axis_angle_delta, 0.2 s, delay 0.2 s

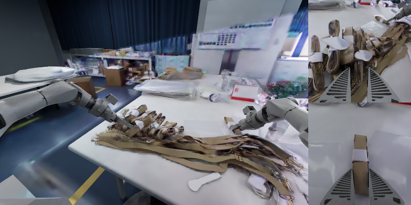R 452 -559 30, 59 -5 -81, -7 -100 0, 42. L 372 178 142, 25 -64 -73, -81 -55 20, 48. Base. Camera -239 24 607, 89 0 -46, -1 -100 -1

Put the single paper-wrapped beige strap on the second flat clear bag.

right position: 0.0 -0.1 0.0; rotation: -0.48 0.58 -0.66 0.1; gripper: 3.6
left position: -0.1 0.1 -0.3; rotation: 0.91 0.41 0.02 0.2; gripper: 4.8
base: 0.0 0.0 0.0
